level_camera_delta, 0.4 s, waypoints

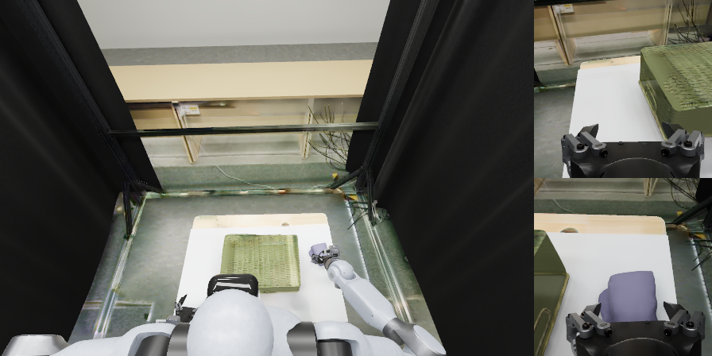R 258 1272 610, -5 76 65, 100 0 9, 89. L -324 1174 373, 10 55 83, 99 1 -12, 89. Camera 1324, -1 75 67, 100 2 0

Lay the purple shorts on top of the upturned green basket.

R499518512500500500460 L500500500500500500501
